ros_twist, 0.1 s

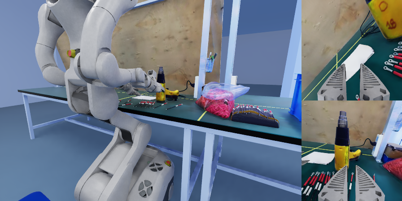R 494 -134 110, 95 8 -31, 11 -99 9, 25. L 573 131 70, 92 1 -38, -27 -69 -67, 49. Camera -435 -601 253, 84 50 -20, 51 -86 0

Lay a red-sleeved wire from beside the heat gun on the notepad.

right_twist: {linear: {x: 0.010, y: -0.007, z: -0.025}, angular: {x: 0.05, y: 0.20, z: -0.05}}
right_gripper: {position: 0.027}
left_twist: {linear: {x: -0.031, y: -0.001, z: 0.023}, angular: {x: -0.66, y: -0.04, z: 0.27}}
left_gripper: {position: 0.050}
